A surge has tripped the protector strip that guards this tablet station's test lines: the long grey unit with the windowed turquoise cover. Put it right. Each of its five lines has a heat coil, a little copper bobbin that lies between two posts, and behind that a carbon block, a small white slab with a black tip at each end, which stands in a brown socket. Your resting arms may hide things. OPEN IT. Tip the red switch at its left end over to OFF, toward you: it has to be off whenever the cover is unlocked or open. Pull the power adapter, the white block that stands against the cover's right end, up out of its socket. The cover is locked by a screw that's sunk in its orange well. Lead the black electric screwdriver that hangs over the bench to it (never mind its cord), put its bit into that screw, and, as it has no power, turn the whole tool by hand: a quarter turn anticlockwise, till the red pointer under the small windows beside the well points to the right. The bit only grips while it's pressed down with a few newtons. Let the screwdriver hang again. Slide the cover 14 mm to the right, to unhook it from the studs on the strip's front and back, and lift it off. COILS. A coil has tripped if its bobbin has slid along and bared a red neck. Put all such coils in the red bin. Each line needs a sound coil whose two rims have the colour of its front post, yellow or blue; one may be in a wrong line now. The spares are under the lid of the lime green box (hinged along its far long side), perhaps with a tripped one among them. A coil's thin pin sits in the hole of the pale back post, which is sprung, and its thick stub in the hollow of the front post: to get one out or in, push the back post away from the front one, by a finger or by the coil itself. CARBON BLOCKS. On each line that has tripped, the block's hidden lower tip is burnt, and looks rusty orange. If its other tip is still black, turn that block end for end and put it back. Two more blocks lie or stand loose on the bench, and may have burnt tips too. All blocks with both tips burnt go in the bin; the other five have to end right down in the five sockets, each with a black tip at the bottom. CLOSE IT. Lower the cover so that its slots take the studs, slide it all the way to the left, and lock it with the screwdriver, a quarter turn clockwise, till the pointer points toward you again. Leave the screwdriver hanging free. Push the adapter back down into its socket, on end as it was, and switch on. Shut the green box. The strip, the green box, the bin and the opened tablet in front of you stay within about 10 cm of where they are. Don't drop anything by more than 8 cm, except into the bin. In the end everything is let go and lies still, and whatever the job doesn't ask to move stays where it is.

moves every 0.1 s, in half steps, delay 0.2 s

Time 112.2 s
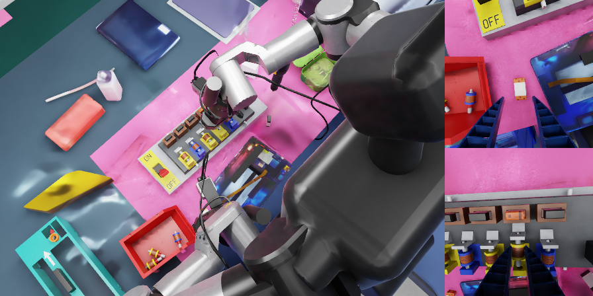C571 R494773363483598507576508565018e563681381 L488776297474592528588511547042e465687233

R503506497513498512490
R503502497
R501500499
R504502496
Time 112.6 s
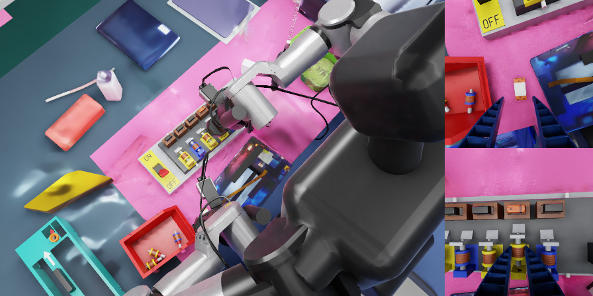C571 R494774363470593521574509567018e567684382 L488776297474592528588511547042e465687233

R504502496
R504502496
R505500494
R505500494
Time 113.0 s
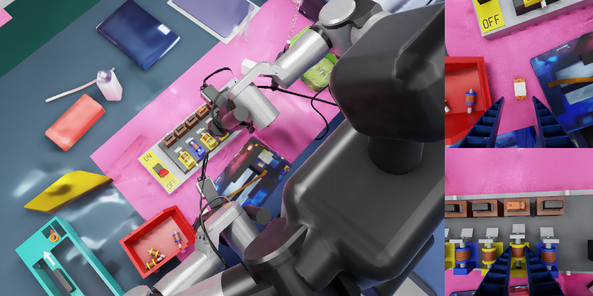C571 R495774362470593521574509567018e567684382 L488776297474592528588511547042e465687233

hold
hold
hold
hold
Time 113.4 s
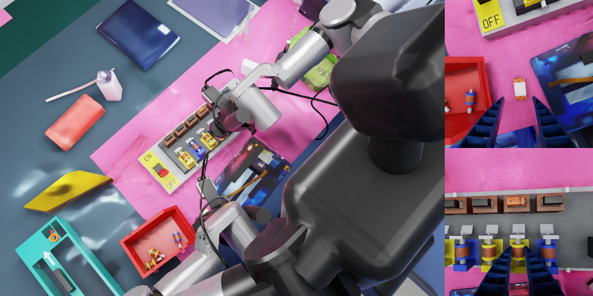C571 R496774361470593521574509567018e568685382 L488776297474592528588511547042e465687233

L497520503500492500500
L496534504500486500500
L497526503499488501500
L497522503499492501500
L497522503
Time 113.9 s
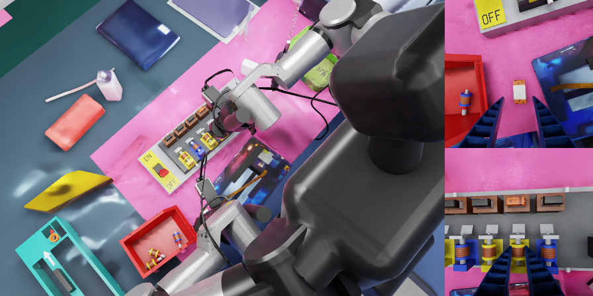C571 R496774361470593521574509567018e568685382 L488779297472592527585511551042e466689234

L497520500501496499500
L499514501
L499514501
L500512503
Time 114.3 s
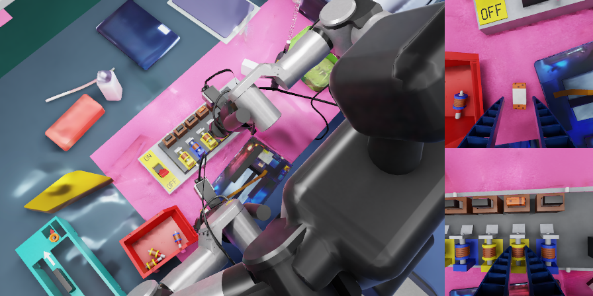C571 R496774361470593521574509567018e568685382 L487784298471592526583511554042e468692236

L500512500
L500514500
L500514500
L501508499
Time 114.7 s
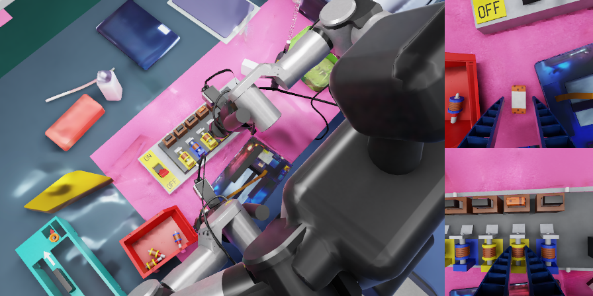C571 R496774361470593521574509567018e568685382 L486786299471592526583511555042e469693236

L501504499
hold
hold
hold
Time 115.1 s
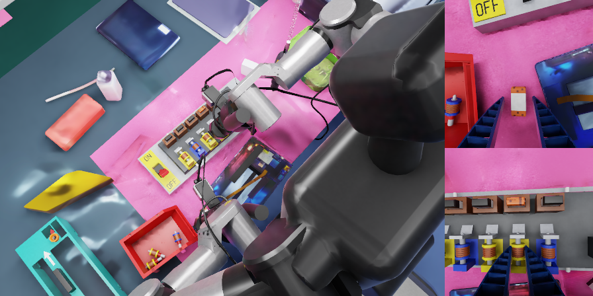C571 R496774361470593521574509567018e568685382 L486787299471592526583511555042e469694236

hold
L501500499500500500460
L501500499500500500460
L501500499500500500473
L500500500500500500480
L500500500500500500480
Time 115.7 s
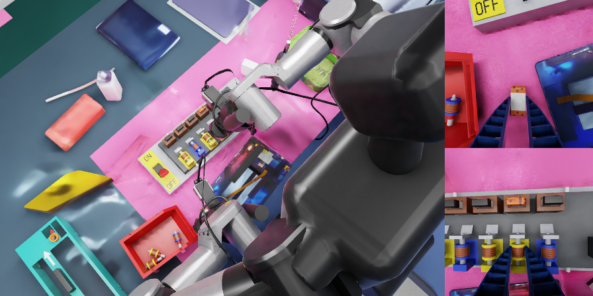C571 R496774361470593521574509567018e568685382 L486787298471592526583511555022e469694236

L500500500500500500480
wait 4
R499502501501500501514 L500474500
R499502501501500501510 L501450499
R508474494501500499507 L482426499503494500490
R517446488 L466414495504488498490
R513414510500496500540 L440412490506478500490
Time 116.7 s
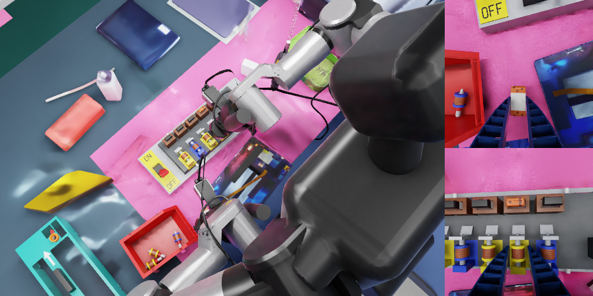C571 R497774361470593521574509567027e568684383 L487781297471593525583511555022e467690235

R515400534499492499540 L427414484508474500490
R510398568496492496540 L414430468510470504490
R508404585493494490540 L411448454510470504490
R510422609488508483529 L416472434511470505490
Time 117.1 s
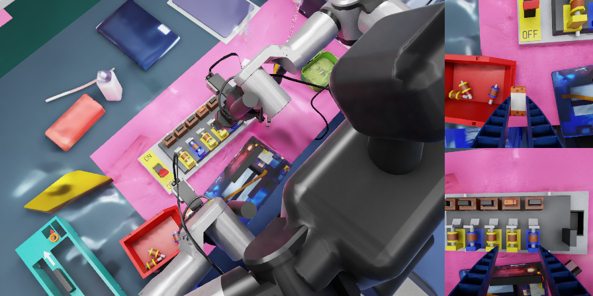C571 R501761362472594519573508568060e570677388 L478766294470592524574507566022e462678229

R513440620482518478513 L417486422513470510490
R528468625481536474500 L430500414512472511490
R539486625481548474500 L435506417510474512490
R560508614482556475500 L460534452504486507490
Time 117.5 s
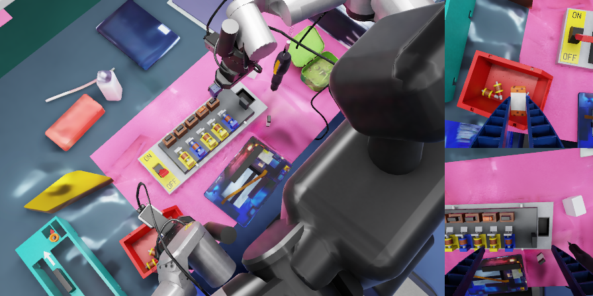C571 R506745383488599507577505563101e575664395 L459759281459588525555502583022e464660217

R571518603485562478500 L478558485
R586528587490564482500 L489562506
R593530579492566485500 L489558506
R605532572497570486500 L494534503
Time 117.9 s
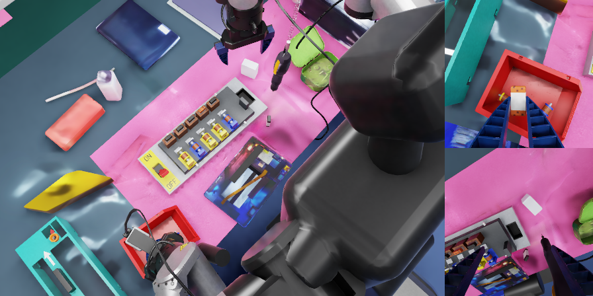C571 R518747405505600496596496527101e576663395 L451767273453585524547501588022e466660213

R608532566500572489500 L499510501
R612532559500570492500
R613532555500570492500
R610532552501570490500
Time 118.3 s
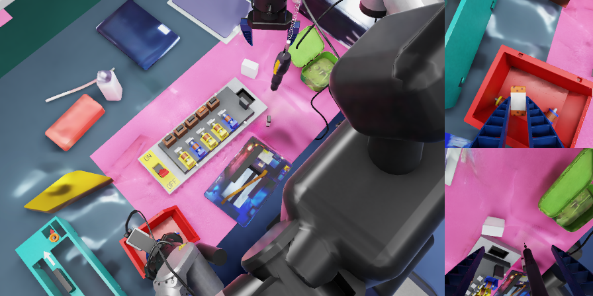C571 R538753419510599489597488477101e585665398 L450773274453585524547501588022e466665215

R607532549501570487500
R592528543502562486500
R576526539502554486500
R540516522501528493500
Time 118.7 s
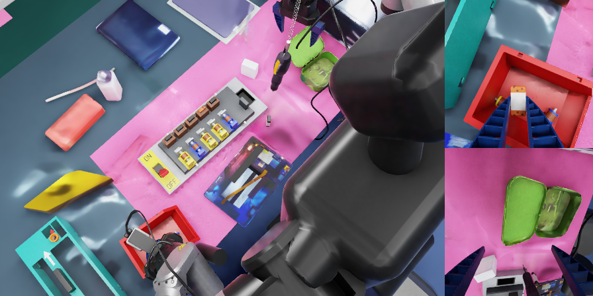C571 R559759429511598485572482434101e596667399 L450773274453585524547501588022e466665215

R514508505499508499500
hold
hold
hold
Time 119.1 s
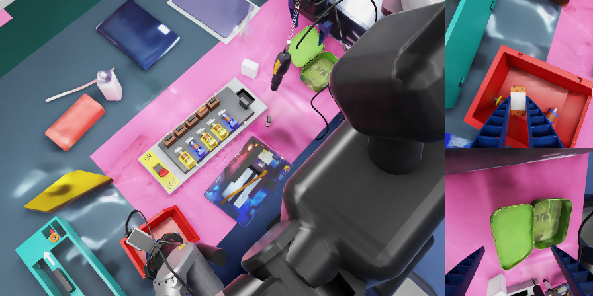C571 R567762433512598483558479421101e596668398 L450773274453585524548501588022e466665215

hold
hold
hold
hold
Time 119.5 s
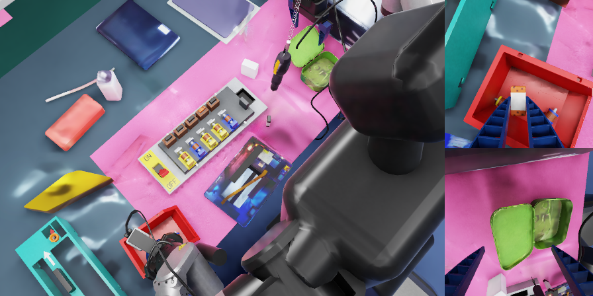C571 R567762433512598483558479421101e596668398 L450773274453585524548501588022e466665215

hold
R503524494 L500500500500500500516
R507550487501496499500 L500500500500500500516
R512572481 L506472497500500500513
R515578481 L513442493
R515574484 L525436523501502499496
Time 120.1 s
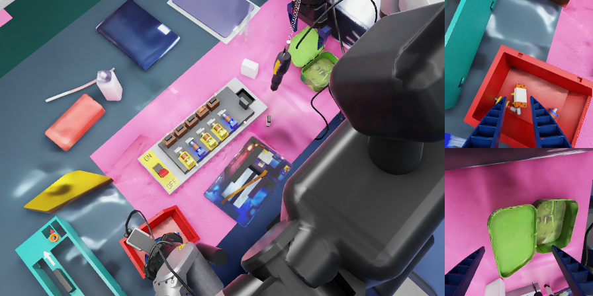C571 R567766433512598484559480422101e595670398 L450773274453585524548501588034e466665215

R512568487 L533442556500504497500
R507536493506502505478 L538466597500508497500
R504506498514502511478 L539488619501512499500
R509486503529500522489 L540498629503512497500
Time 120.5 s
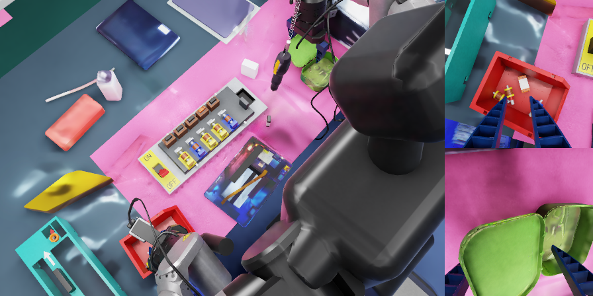C571 R569781429513598484560479423101e591678394 L454762277454586523549502587033e465659215

R506484497539498529500 L537498626500510497500
R510484490532498525500 L537496626500512497500
R511490480520496519500 L539496628500512497500
R507492490520500516500 L539496625500510497500
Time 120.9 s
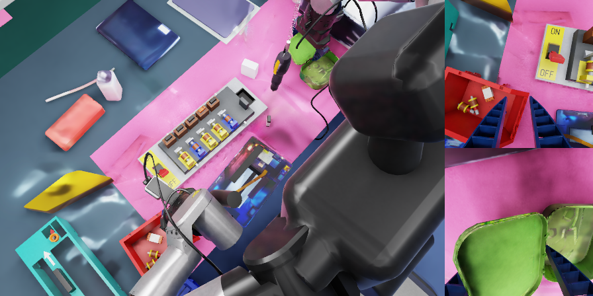C571 R568779431496600507560508421082e615671395 L463761304458587526556502583033e461678233

R508492491519500515500 L539496625501512499500
R510494490519500515500 L537496623500512500500
R510494490519500515500 L539498622499510499500
R510494487519500515500 L540498623500510497500
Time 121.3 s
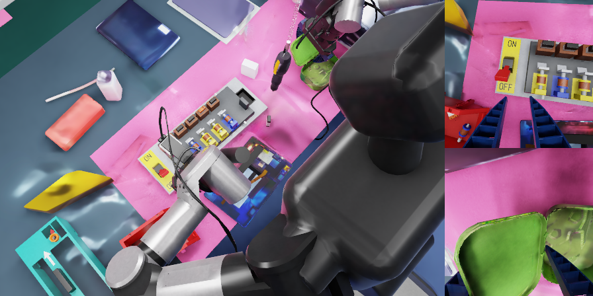C571 R568777430483596522559528424082e627665393 L471761328462588529563502578033e463688255

R510494487519500515500 L539496622500512497500e530496608
R511494486523500519500 L540496621500512497500e535490605
R510496487517502516500 L523496572500508500500
R512498481522502521500 L525498570500506500500
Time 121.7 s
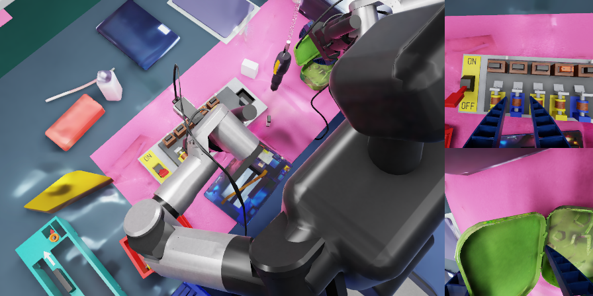C571 R569775430472588538555547431081e635665389 L479761353466589531569501572033e468690276

R523488467502502504515 L525502579499508499500
R541482445476504485515 L534496587501508499500
R544468448467498474507 L514498546
R536452457470496474500 L508498515
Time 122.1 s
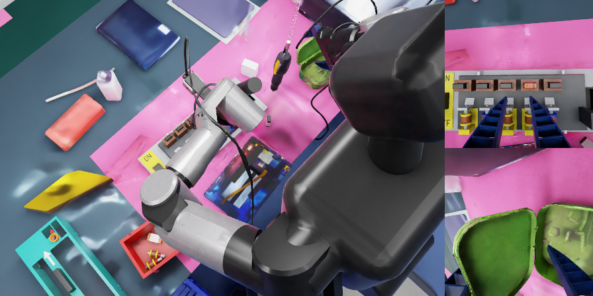C571 R572773425467584543551554433092e642665383 L484761369469589532573501568033e475689289

R536446459472498477500
R534446455474500478500
R540466452478500482500
R541484448481498485500
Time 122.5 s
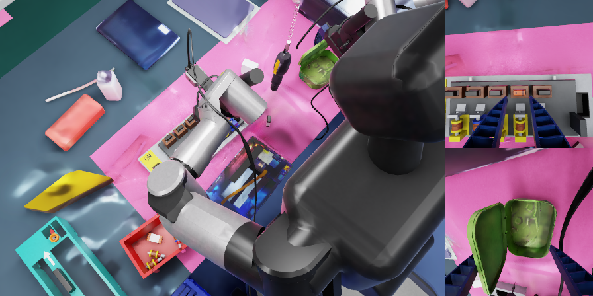C571 R581764414484597521558526423095e639648389 L485761372469589533573501568033e477688293

R548514443485500486500
R542530446490500490500
R541552448487502490500
R534564455486502492500
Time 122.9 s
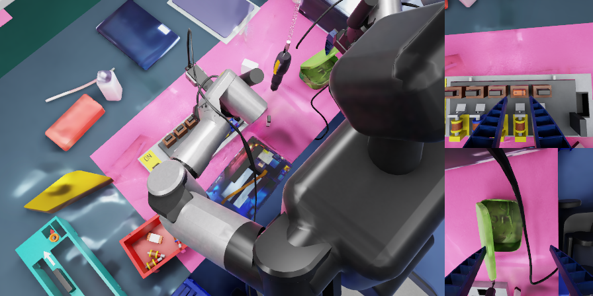C571 R587762406493599510561512422095e639642388 L485761372469589533573501568033e477688293

R522556471488500492500
R515544481493500493500
R504522493
R501508499
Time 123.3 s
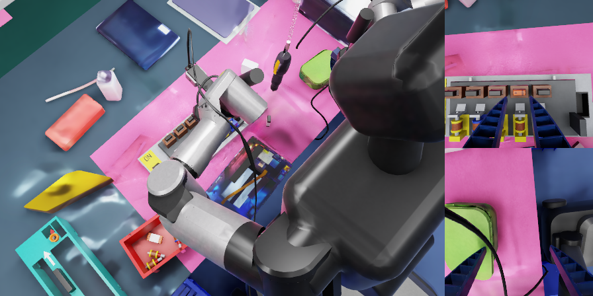C571 R594774397500600501561501421095e638651389 L485761372469589533573501568033e477688293

hold
hold
hold
hold
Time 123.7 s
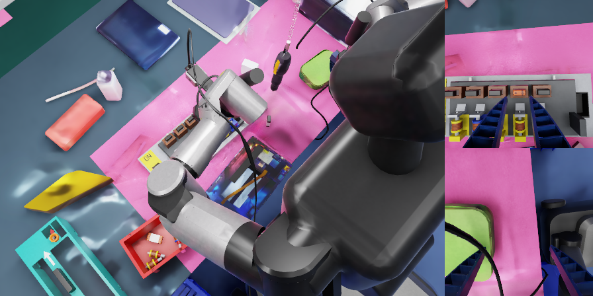C571 R595776396500600500561500421095e638653389 L485761373469589533574501568033e477689293

L499512501
L496522504
L497528503
L500518500
L500516500
L500516503
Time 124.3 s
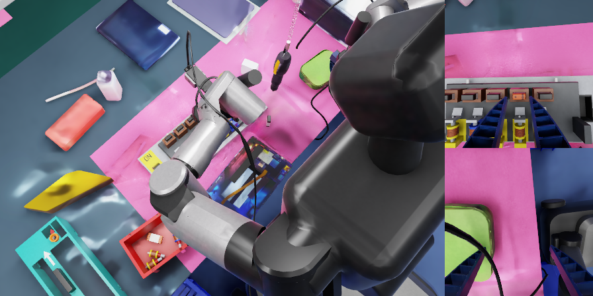C571 R595776396500600500561500421095e638653389 L485764373469589533573501568033e478689293

L499518501
L499516501
L500516500
L500514500
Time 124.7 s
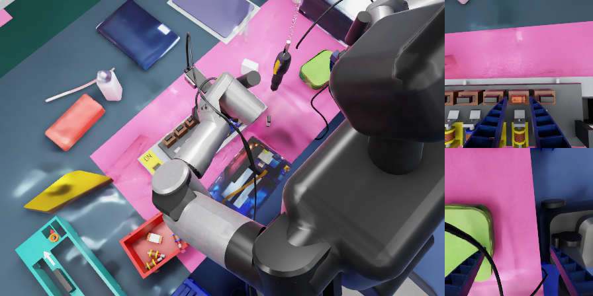C571 R595776396500600500561500421095e638653389 L484766374469589533573501568033e479690293

L500512500
L500508500500502500468
L503504500500502500468
L501504499499500499480
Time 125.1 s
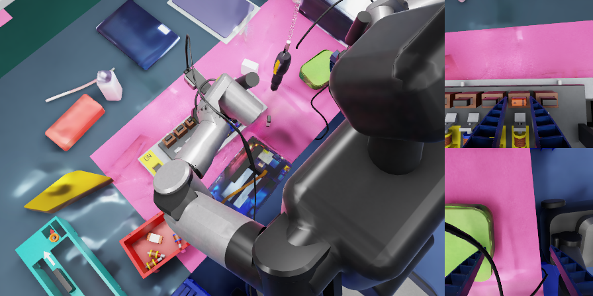C571 R595776396500600500561500421095e638653389 L484768374469589533573501568033e480691293

L501504499499500499480
L501502499500500500480
hold
L501504499
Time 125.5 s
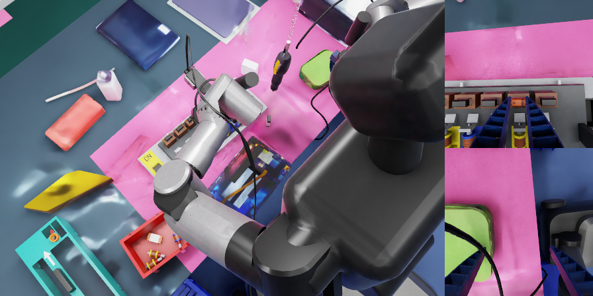C571 R595776396500600500561500421095e638653389 L484768374469589533574501567021e480691293

L501502499
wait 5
L501496499
L501488499
L500482500
L500478500
L500478500
